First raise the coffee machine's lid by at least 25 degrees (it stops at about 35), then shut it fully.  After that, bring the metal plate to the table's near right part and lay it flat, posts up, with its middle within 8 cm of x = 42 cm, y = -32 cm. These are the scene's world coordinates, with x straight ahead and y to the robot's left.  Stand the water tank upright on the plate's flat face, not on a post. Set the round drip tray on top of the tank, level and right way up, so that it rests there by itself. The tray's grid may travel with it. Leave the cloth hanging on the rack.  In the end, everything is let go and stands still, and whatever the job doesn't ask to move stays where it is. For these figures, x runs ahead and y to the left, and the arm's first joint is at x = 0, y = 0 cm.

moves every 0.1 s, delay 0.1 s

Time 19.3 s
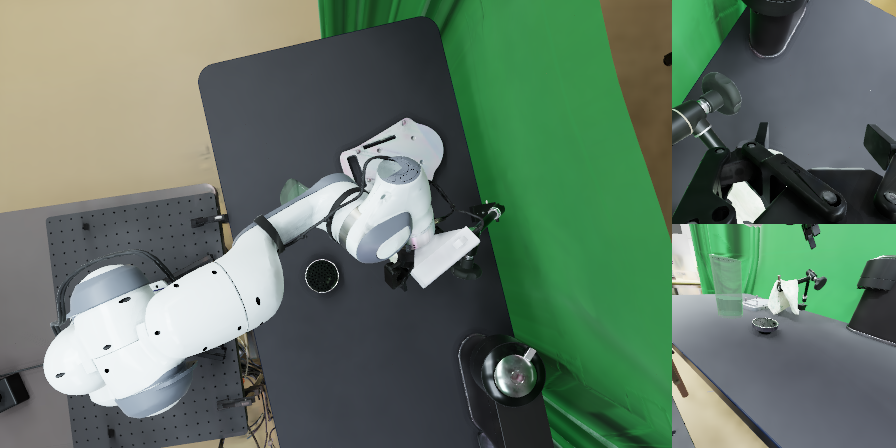C587 R544769233523582447422484440084e427679215

R452498518509493507500
R460496511507494505500
R458496511507494505500
R456497512507494506500
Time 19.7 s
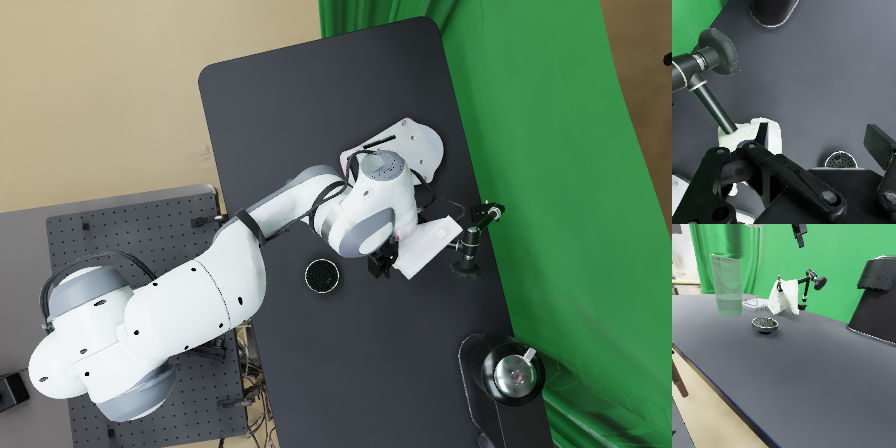C587 R535771240520587455426484435084e422676215

R452499516508494507500
R460497510506495505500
R459497511507494505500
R457498513508494505500
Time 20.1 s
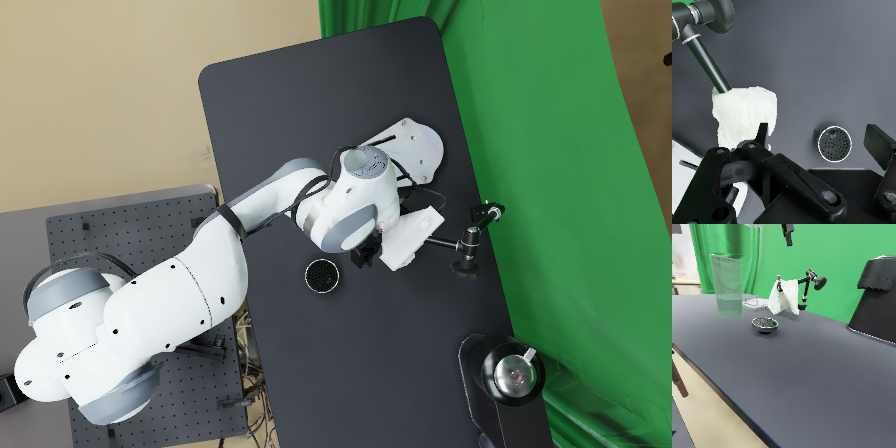C587 R525772247517591461429483431084e417674215

R453499516509493506500
R461497510507494504500
R460497511507494504500
R458499513507494504500
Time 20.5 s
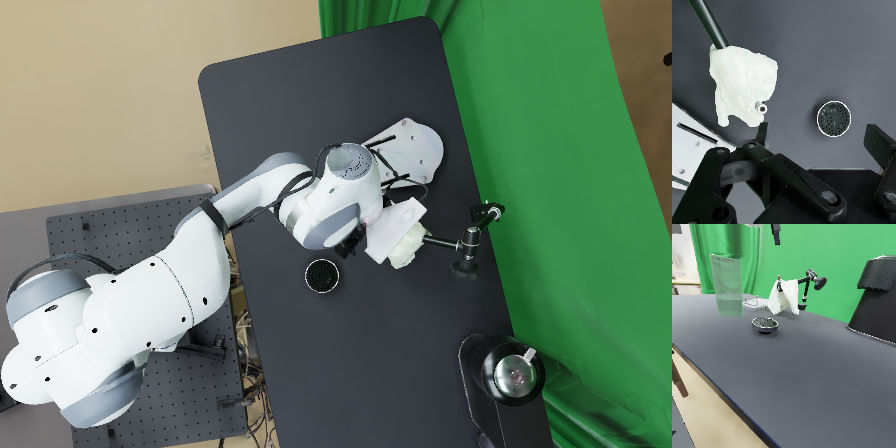C587 R516774254513594469434485427084e411672214

R453500517508493505500
R461499511506494503500
R460498512507494503500
R459499513508494503500
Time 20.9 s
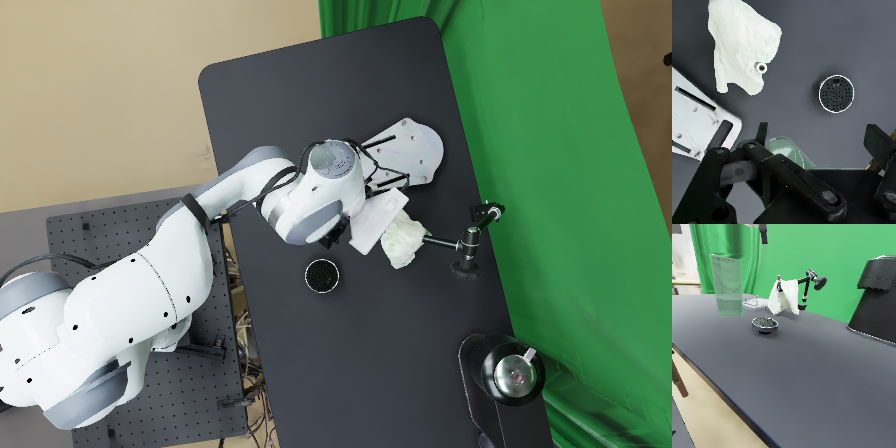C587 R506776261509597476438487423084e406671214

R455501516509493504500
R463499510507494503500
R462500511507494502500
R460501513508494503500
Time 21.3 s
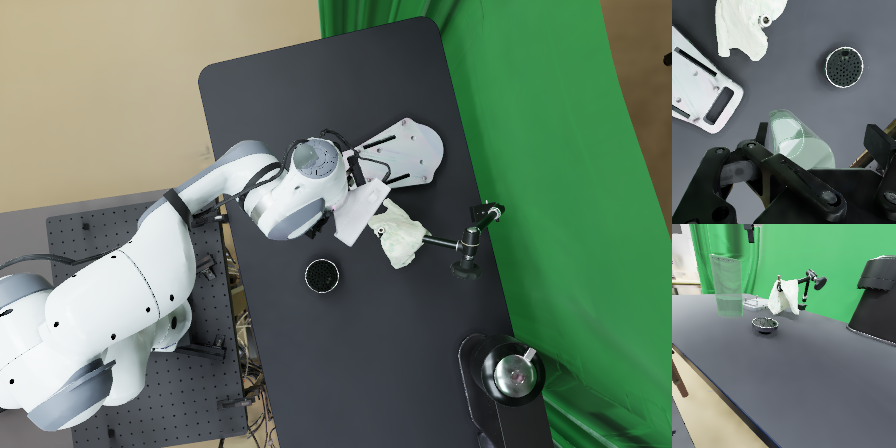C587 R496778267505598484443490419084e401670214

R455502516509493503500
R464500510507494502500
R463500510507495501500
R463501510508495501500
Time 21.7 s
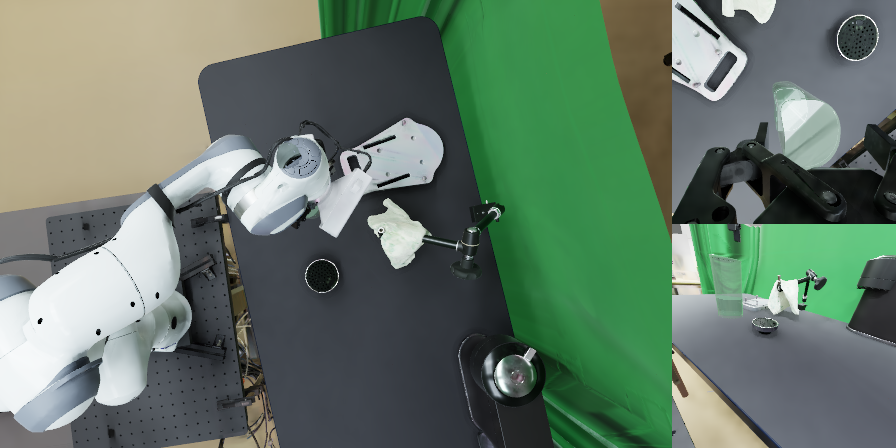C587 R486780274502600491447493415084e397669213

R462501511508495501500
R466501509507495501500
R470500506505496500500
R475499503504497499500
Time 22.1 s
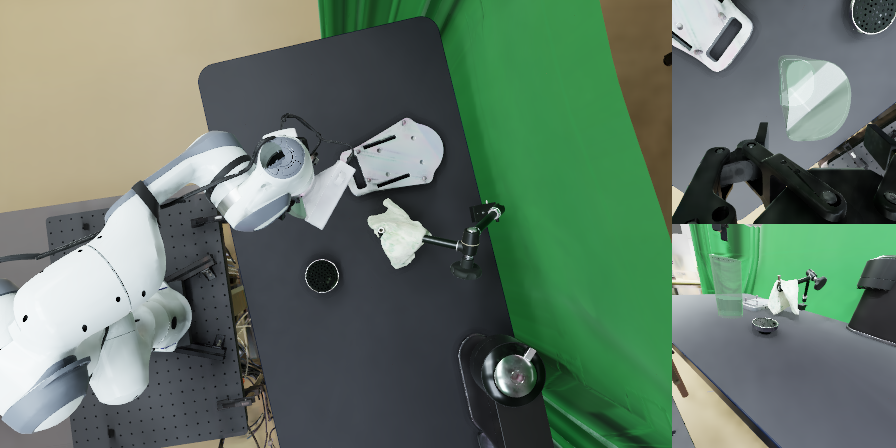C587 R478782280499600497451497413084e394669213

R479498501503498499500
R481498499502498499500
R484497498
R485497498
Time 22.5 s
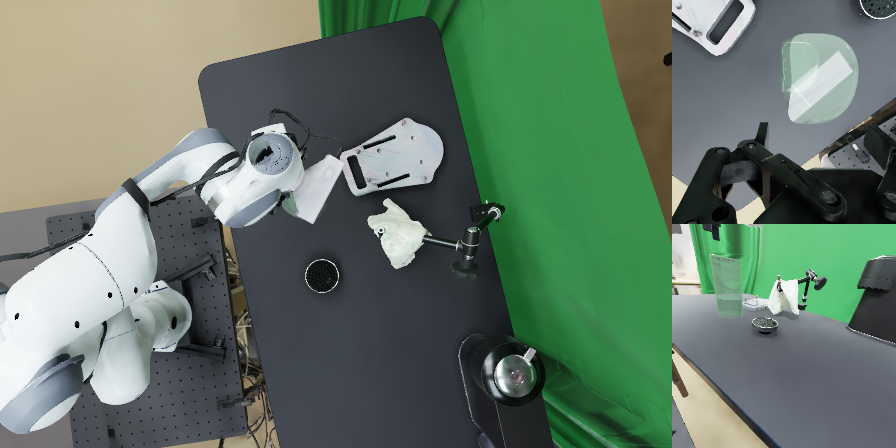C587 R473783283498600498452497412084e392668213

R486497498
R486497498
R487497497502500499500
R489496495502501498500
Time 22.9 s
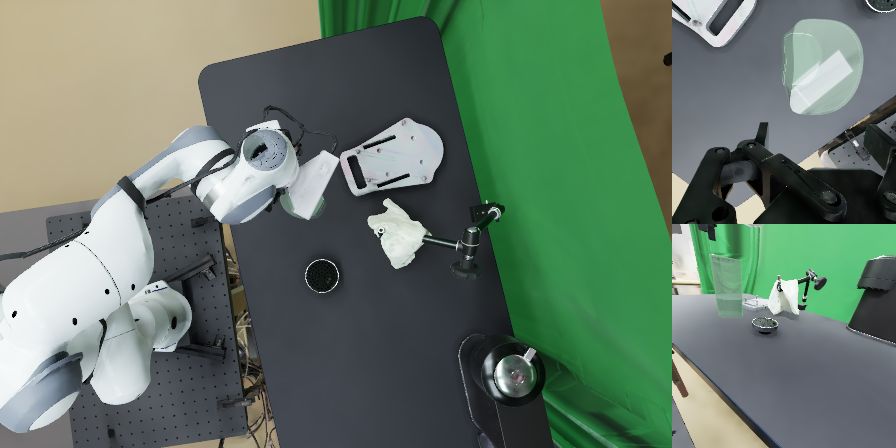C587 R471784285498600498454498411084e391668213

R491495494502501498500
R493495492502501498500
R493495492
R494495492
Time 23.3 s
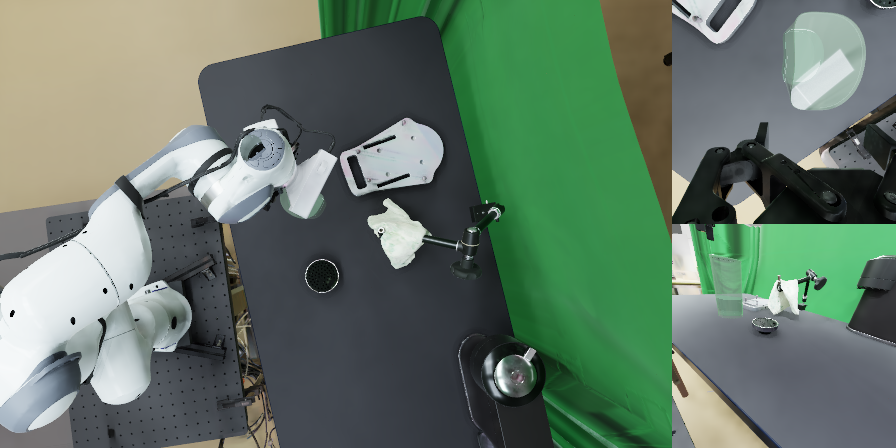C587 R470784285498600499454498411084e390668213

R494495492
R495495493
R497495494
R498497496
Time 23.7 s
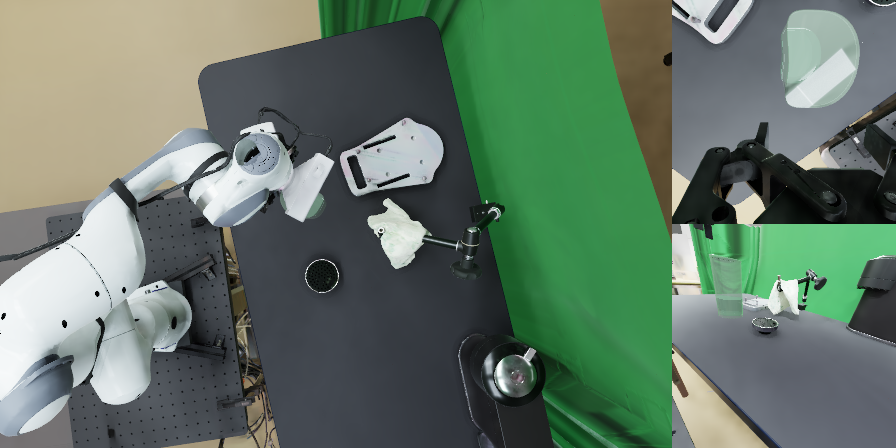C587 R469783283499600500452500412084e388668212

hold
hold
R502501501
R502501502
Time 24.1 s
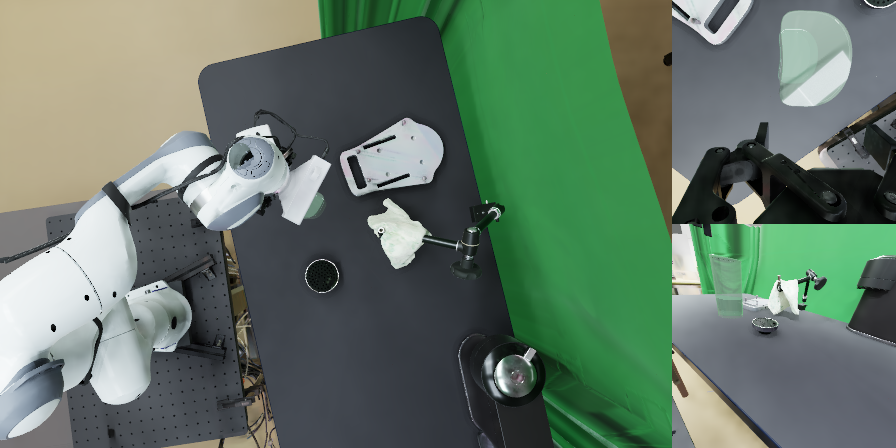C587 R468782283500600500453500412084e386668211

R502501502
R502501502
R501501503
R501502503
R501501503
R502501502
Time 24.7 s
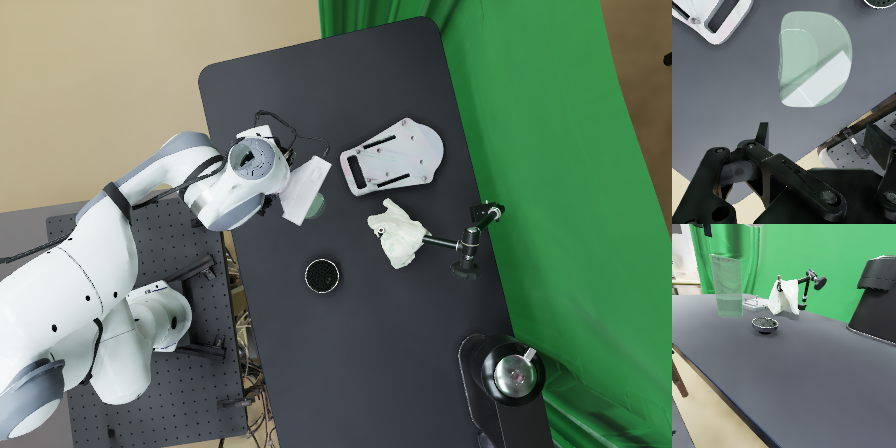C587 R468783282500600500453500412084e386668211

R502500502
R502499502
hold
hold
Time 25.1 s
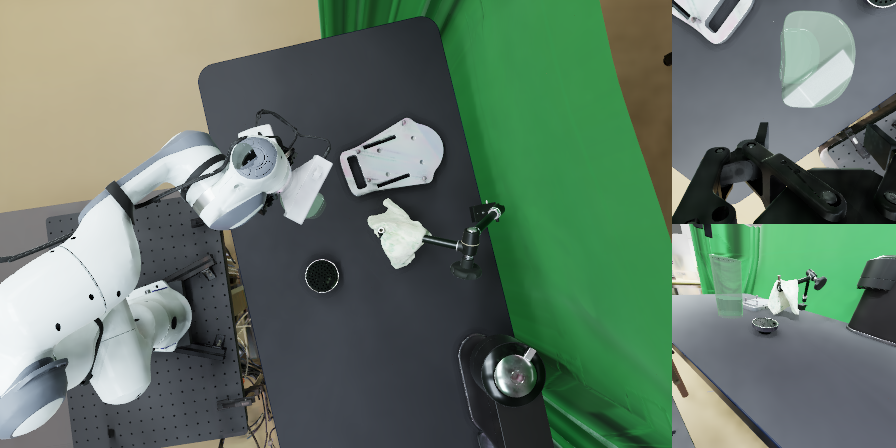C587 R469783283500600501453500412084e387668211

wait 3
R500510499
R501519499
R502527499
R502533499499501500500
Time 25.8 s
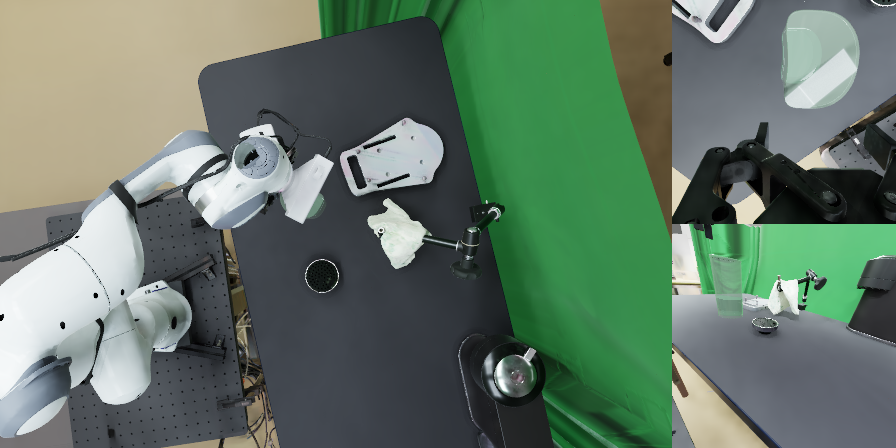C587 R469785284499600501453500412084e389668212

R501535498
R501534497
R502532495
R503530494
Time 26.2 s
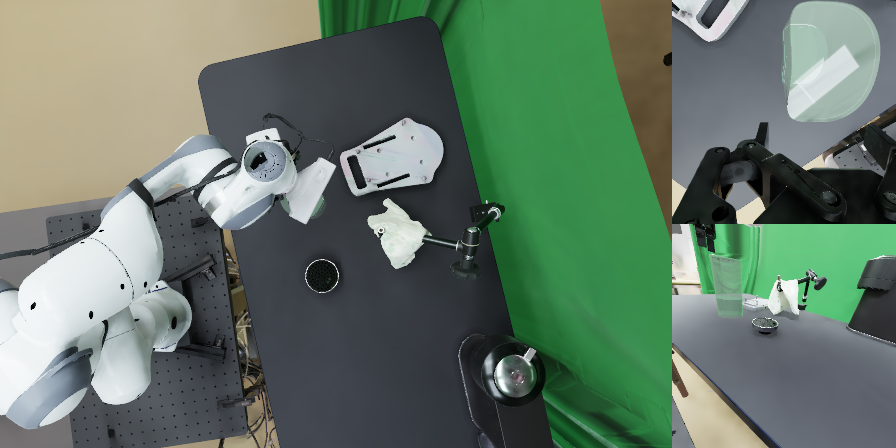C587 R469795284497600501453500412084e395669214

R506522490499501497500
R510516486499501497500
R510508486499501497500
R511504485
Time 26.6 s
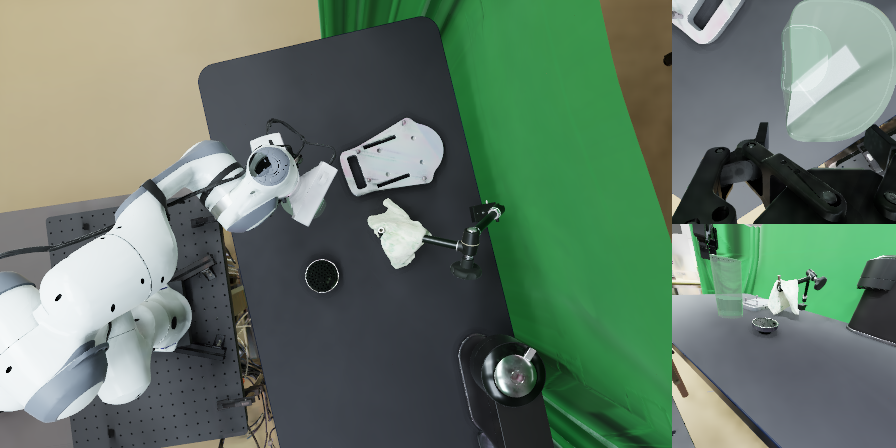C587 R471801282497600501452500412084e399669216

R511503485
R510502485
R508503487
R508503488
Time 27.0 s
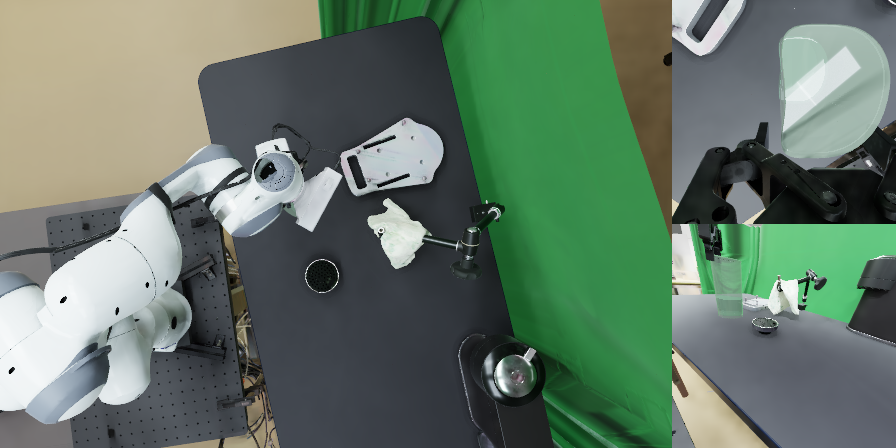C587 R473801280498600501451500413084e400669215

R509503488
R510503488
R510502488
R508502490
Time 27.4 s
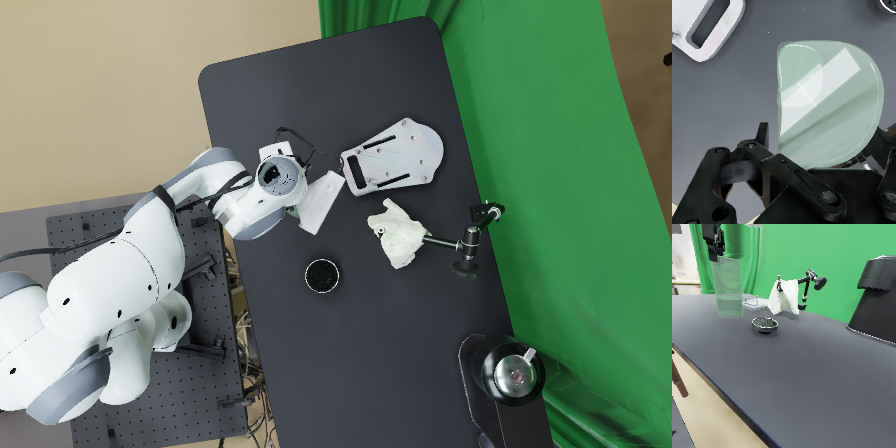C587 R475801279498600501451500413084e400670215

R506502492
R505501494
R504501494
R503501495
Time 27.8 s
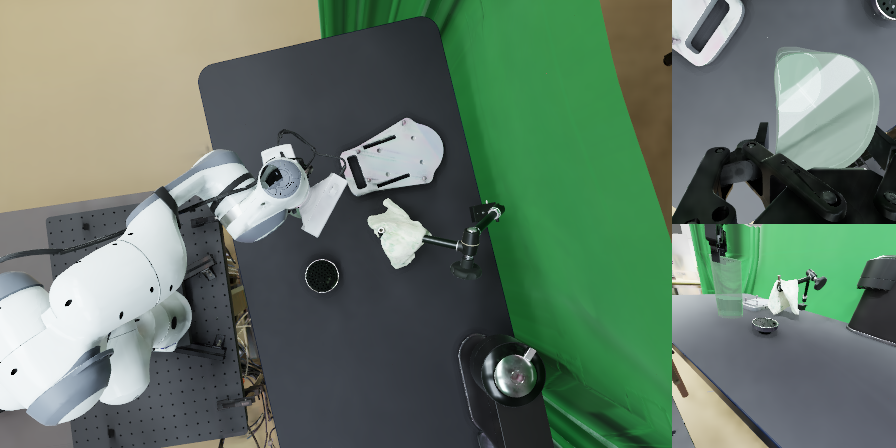C587 R476801277499600501451500413084e400670215

R501501497
R500501498
hold
hold
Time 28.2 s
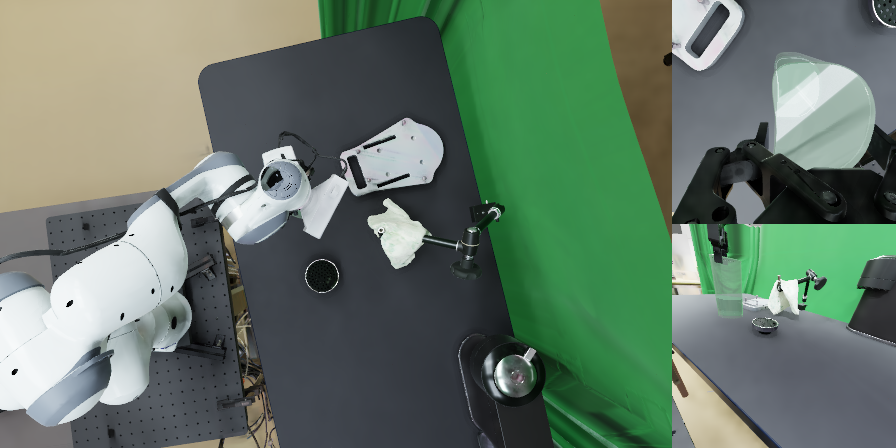C587 R477801276500600500452500412084e401670215

hold
hold
hold
hold
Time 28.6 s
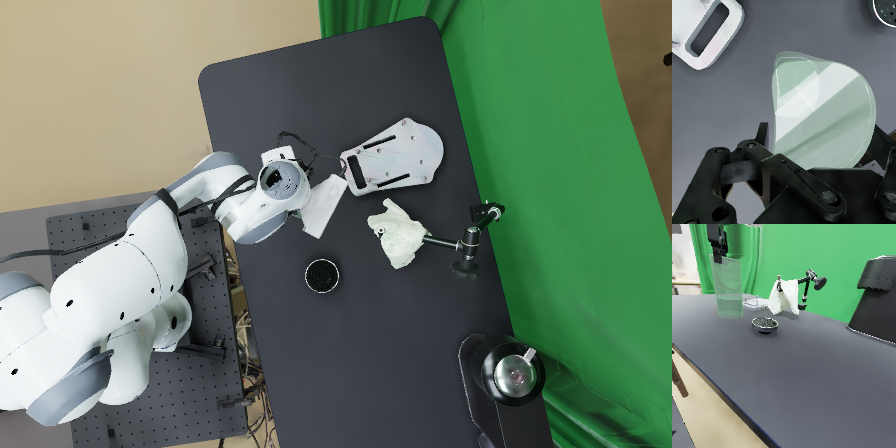C587 R477801277500600500452500412084e401670215

hold
R499499500500500500460
R499499500500500500460
R499499500500500500460
R499499500500500500460
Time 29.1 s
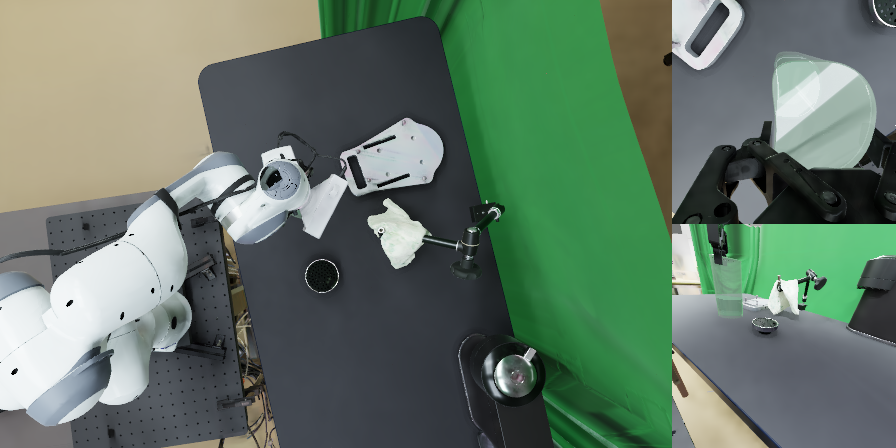C587 R477801277500600500452500412078e401670215

R499499500500500500460
R499499500500500500460
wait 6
R500491497
R501482494
R505471485500501500490
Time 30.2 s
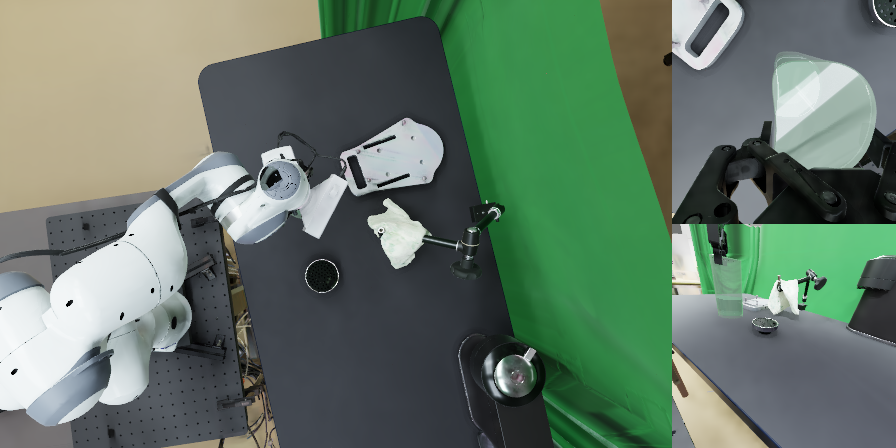C587 R476801276500600500452500412078e399669214

R509462478
R517455466501503500490
R521451458501504500490
R524456456501504500490
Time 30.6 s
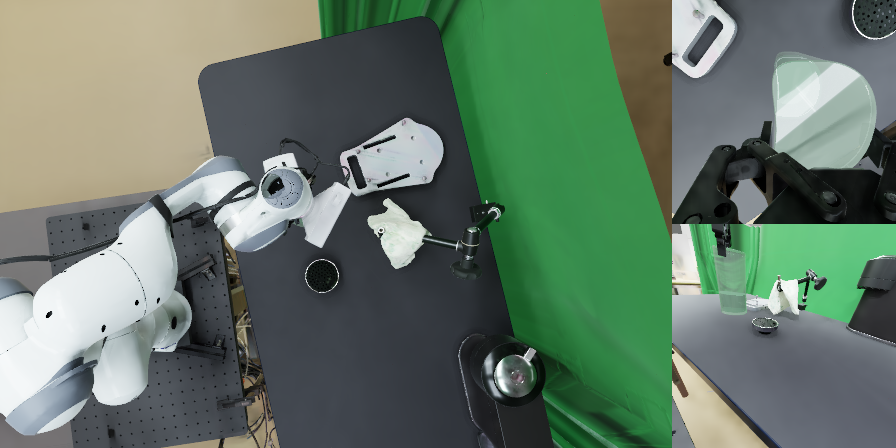C587 R480793268500600499451499413078e394669212

R524461458502504501490
R522467464502503501490
R523471467502503501490
R525474468502503501490
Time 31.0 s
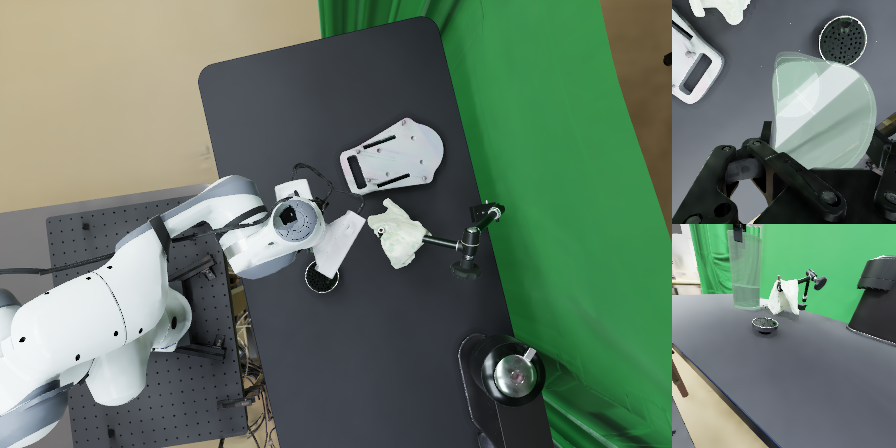C587 R486785254501600499448499415078e389668209

R527475469502503501490
R530477467502503501490
R533478465
R533480466501502501490
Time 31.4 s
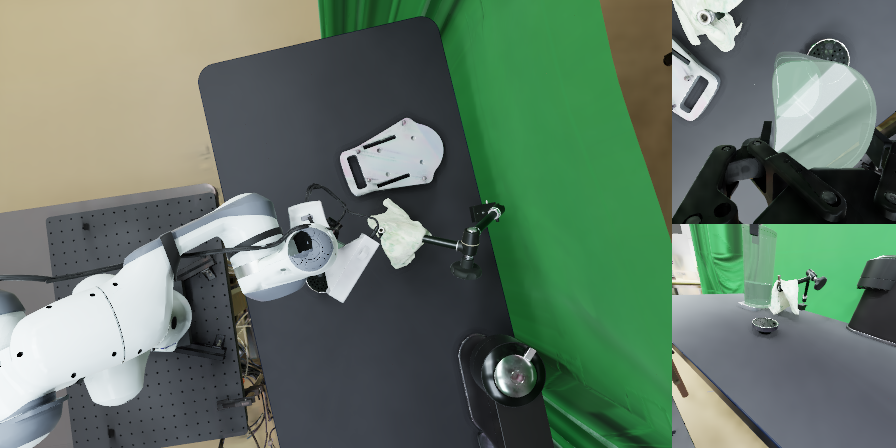C587 R493781244500600500445501417078e389668207

R536484466500502501490
R539487466499502501490
R540491467499502502490
R543495468500502502490
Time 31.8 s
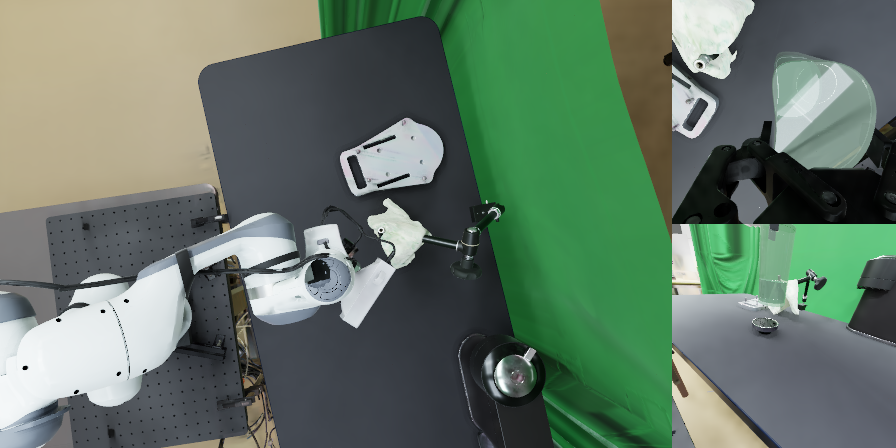C587 R501778234501600501443501418078e393668206

R546497468500502502490
R546499469500502502490
R547503470499502502490
R549507472499502502490
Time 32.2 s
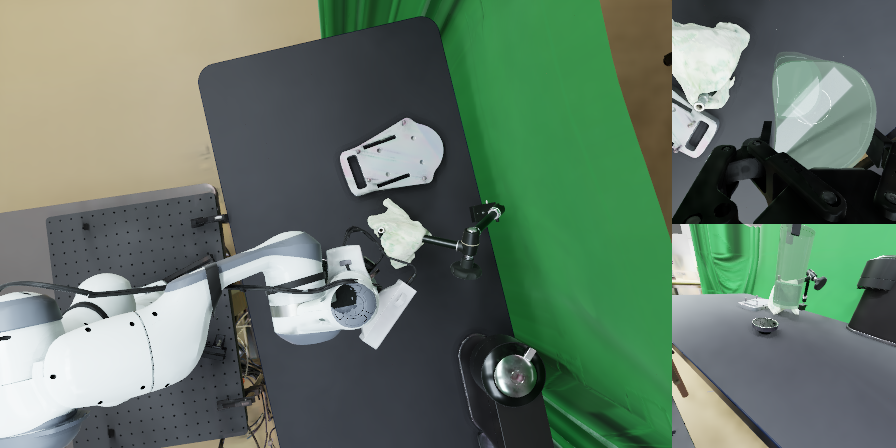C587 R511779225501600501441501420078e401669206

R548509474499502501490
R549515477499502501490
R549520478499502501490
R545519482
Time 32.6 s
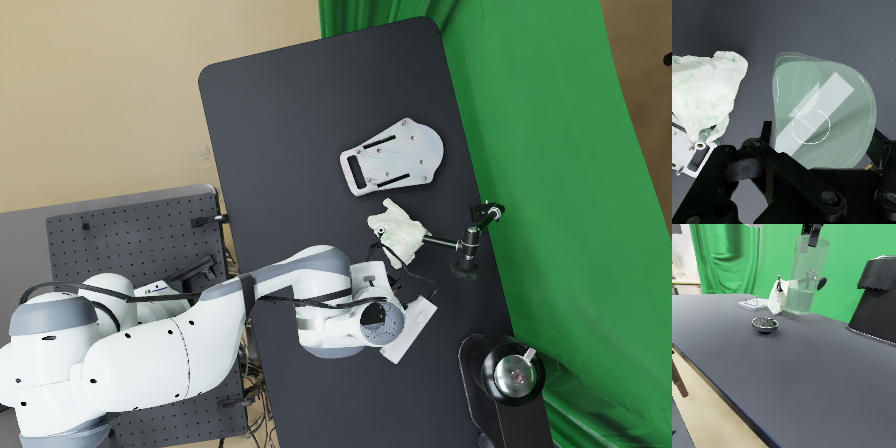C587 R520784218499600501438500421078e411671205

R540523486
R534524489
R528520492499500499490
R522518494
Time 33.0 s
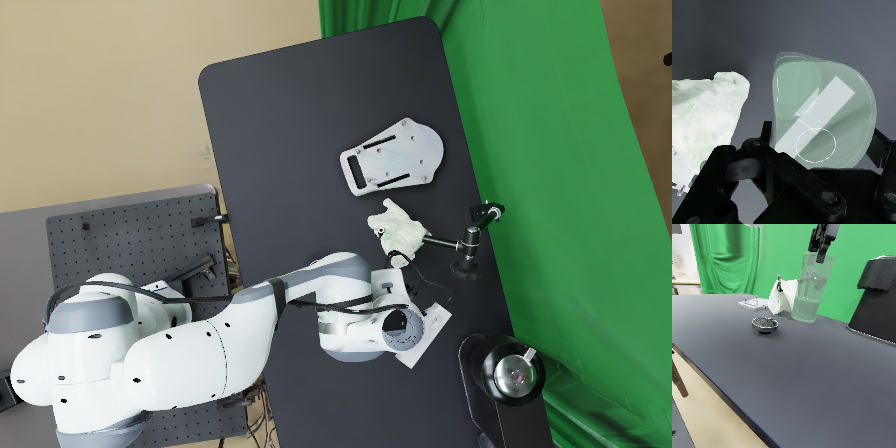C587 R527792216498600501438500422078e420674205

R518515494
R516509495
R514508494
R514507494
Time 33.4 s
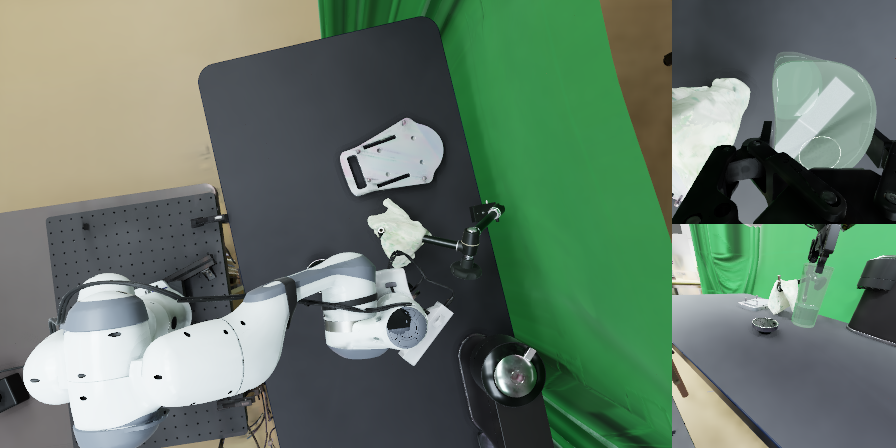C587 R528796216498600501438500422078e424676206

R513508494
R513508494
R512509494
R511509494
